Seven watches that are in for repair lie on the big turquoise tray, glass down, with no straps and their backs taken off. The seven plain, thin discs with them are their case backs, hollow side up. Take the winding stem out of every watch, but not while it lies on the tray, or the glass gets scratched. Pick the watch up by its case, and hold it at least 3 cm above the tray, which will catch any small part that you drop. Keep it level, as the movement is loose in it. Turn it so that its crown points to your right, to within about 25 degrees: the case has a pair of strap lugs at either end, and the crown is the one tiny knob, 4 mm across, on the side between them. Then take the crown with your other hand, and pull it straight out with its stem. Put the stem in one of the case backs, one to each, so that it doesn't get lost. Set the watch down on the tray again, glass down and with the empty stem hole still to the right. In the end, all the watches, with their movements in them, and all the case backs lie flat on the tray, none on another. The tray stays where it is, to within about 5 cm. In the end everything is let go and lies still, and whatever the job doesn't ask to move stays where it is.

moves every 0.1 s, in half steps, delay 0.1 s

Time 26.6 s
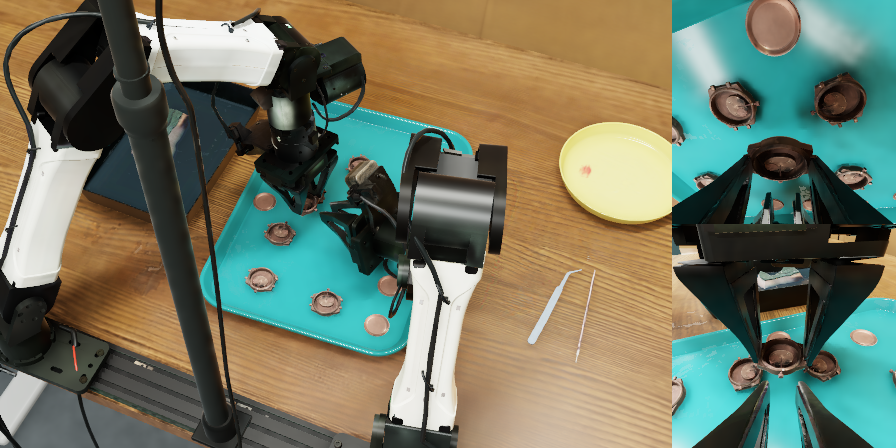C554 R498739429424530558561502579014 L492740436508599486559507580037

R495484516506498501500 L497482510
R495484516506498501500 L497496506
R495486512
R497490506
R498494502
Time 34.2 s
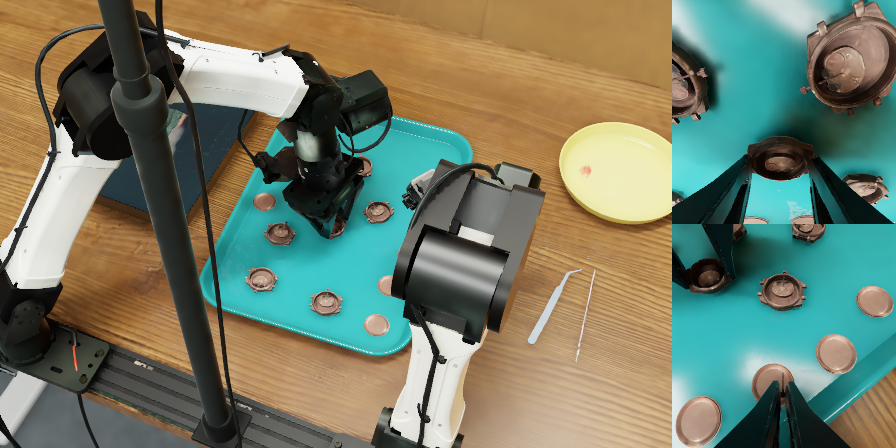C554 R529745420463575554581497558002 L501750432510599489558503582037

R495508491
R497506494
R496504496
hold
hold
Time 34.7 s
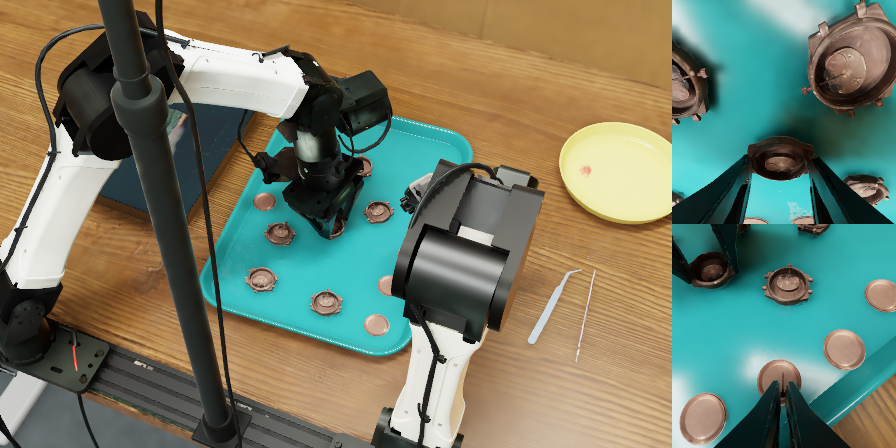C554 R528747419463576553581499559002 L501751432510599489558503582037

hold
hold
R502498502500500500514 L502498502500500500522
R502496504500500500513 L502496502500500500522
R501486506500500500508 L508484505500500500515
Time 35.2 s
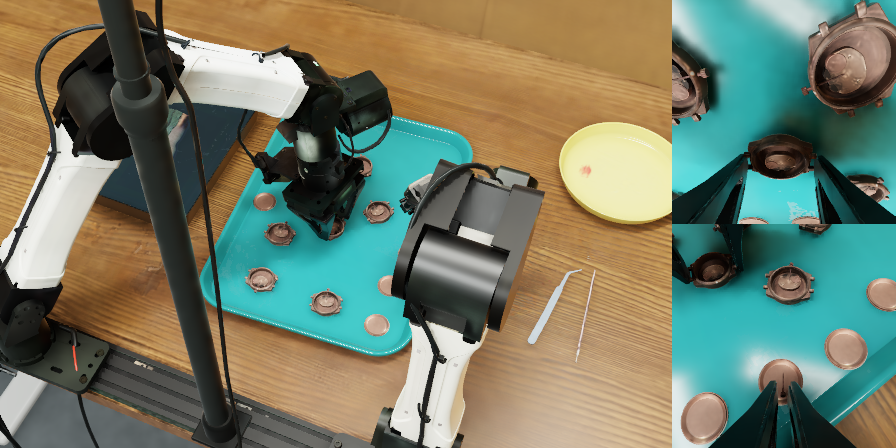C554 R528747419463576553581499559010 L501751432510599489558503582050

R501478508 L513472507
R500458516506498503500 L512466505500512498500
R500436524514494501500 L512466503501524492500
R497422532522492504500 L493468487499540492500
R491416533527488507500 L478464476497550490500
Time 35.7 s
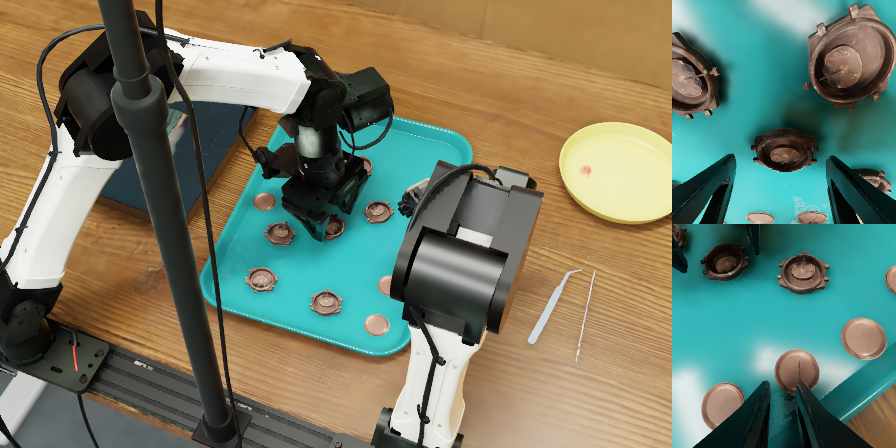C554 R527746416461578549581504559014 L500749432507599487562505579058

R487432529527486509500 L461464462497556488500
R484446523527484511500 L450460453495558485500
R484454521527484511500 L447462449493558485500
R484458521527484511500 L451466449493560485500
R481466514525484512500 L454468451493560485500
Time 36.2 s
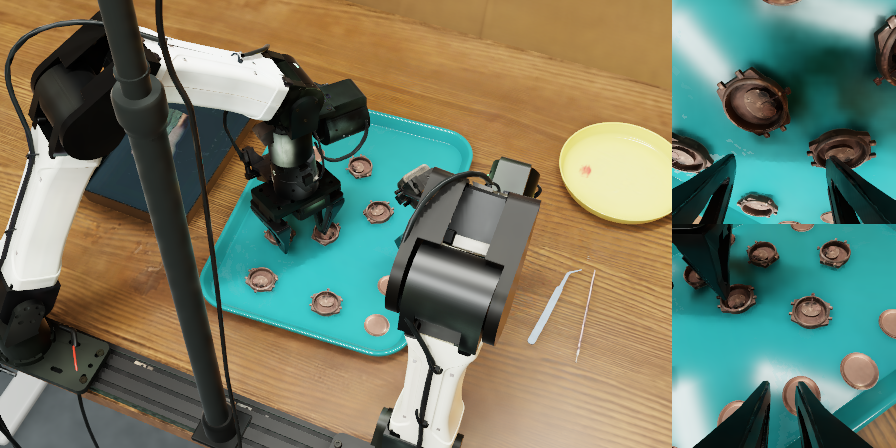C554 R524740418453571553576502565014 L490748423503598482583508555058

R479474508523484514500 L456470452493560485500
R478482502517484514500 L464470456493560485500
R478488500513486513500 L472472461493560485500
R486488501511490509500 L481474470493560485500
R492488501509494507500 L484476474493560487500
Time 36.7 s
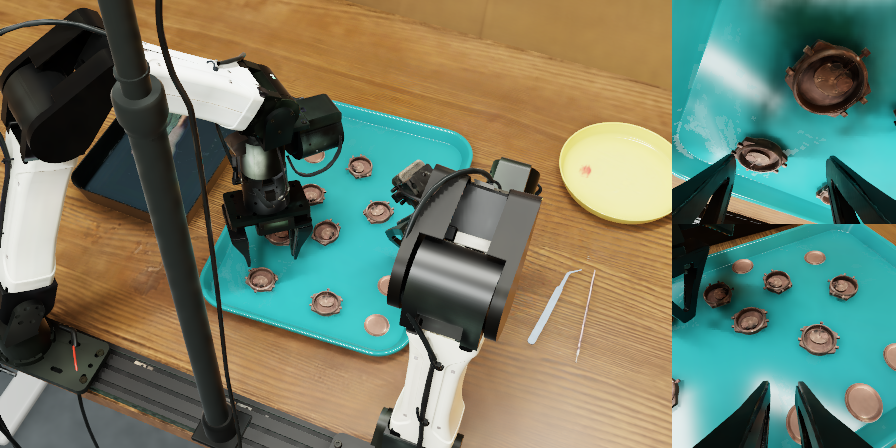C554 R520738420445563556571500570014 L480747415498597477597508524058

R496490500505496507500 L488478475491560487500
R498490500506496505500 L490480477491560489500
R498490500506496505500 L496482484493546489500
R498492502506498505500 L499486486495540489500
R500492500 L497490488495536491500
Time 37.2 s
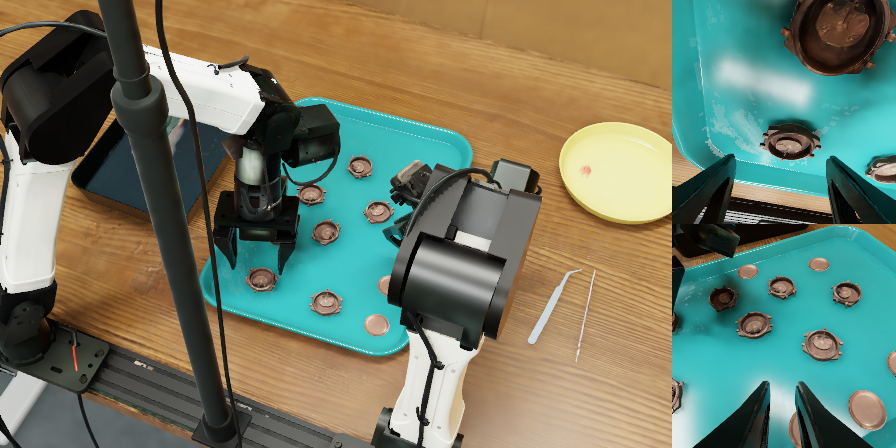C554 R519737420443561556570500571014 L476746410492596474599506492058

R502496500 L493492485495538493500
L495494489497530494500
L493496489496530496500
L489498489496530498500
L489498489496524500500
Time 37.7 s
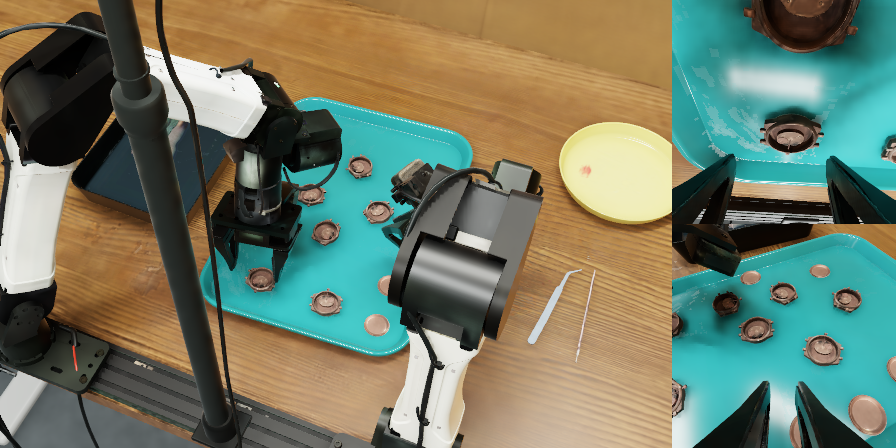C554 R519736420442559556570500572014 L475746408490596473596503474058

L491498493496518500500
L492498495498510500500
L494498495498508500500
L494498497
L496498498
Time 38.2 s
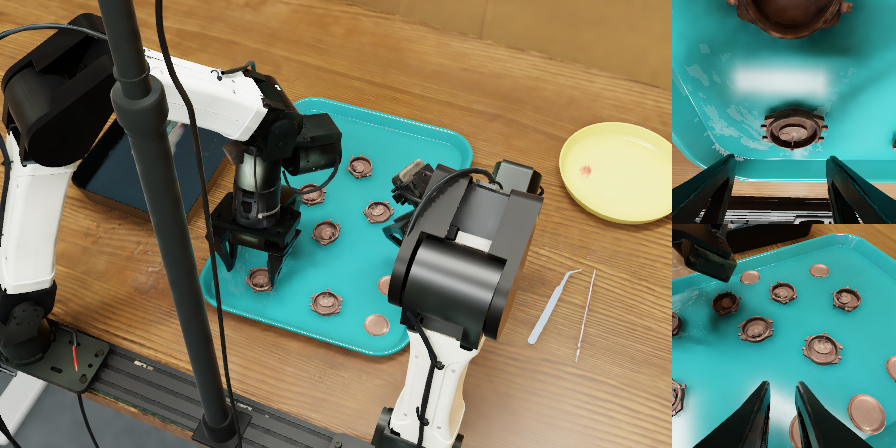C554 R519736420442559556570500572014 L475746407489596473594502467058

L496498498
hold
hold
hold
hold
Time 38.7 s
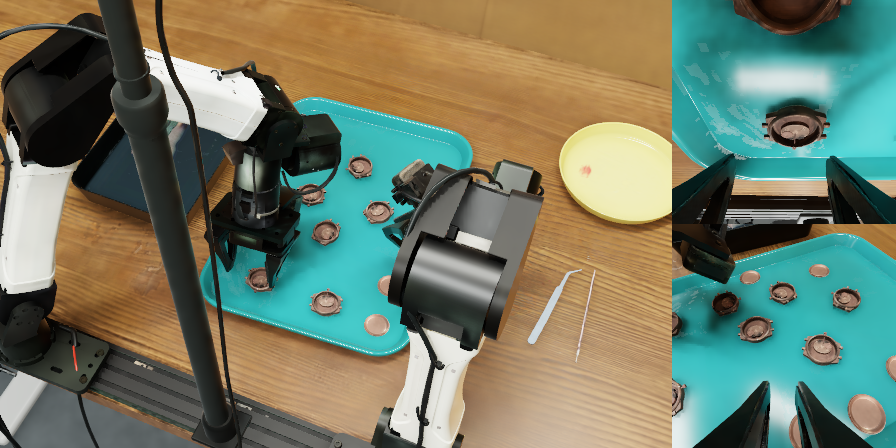C554 R519736420442559556570500572014 L474746407488595473594502465058

L506506503
L512512503500498500500
L512514503
L516516505
L519514510
L521514510
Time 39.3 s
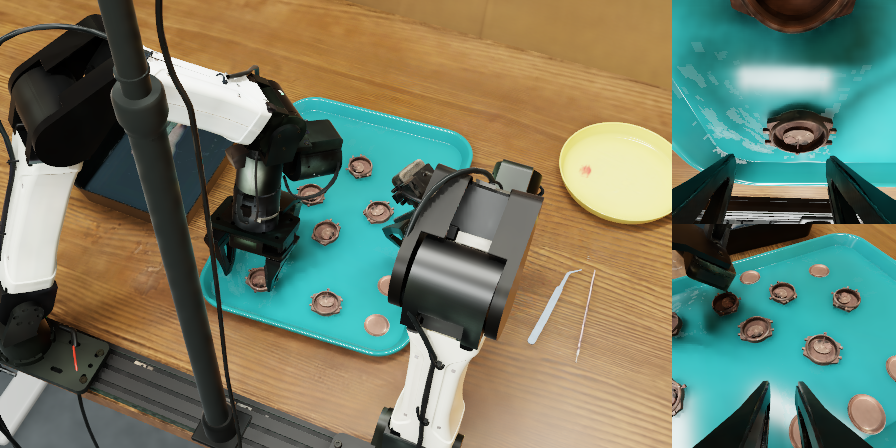C554 R519736420442559556570500572014 L473748406486595471593503464058

L523514510
L525514510502496496500
L523508510503496494500
L521506512502496496500
L519502512504496496500
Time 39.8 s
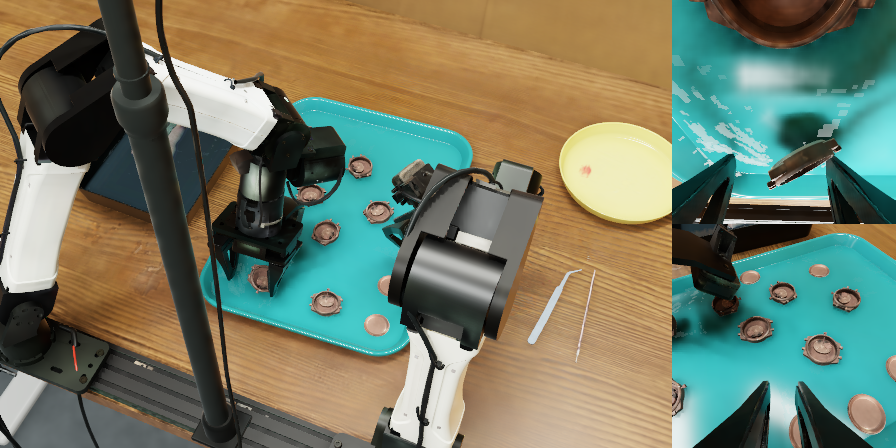C554 R519736420442559556570500572014 L474750406485594471593504464058

L519502512504496496500
L519502512504496496500
L519502512504496496500
L519502512502496496500
L511498507
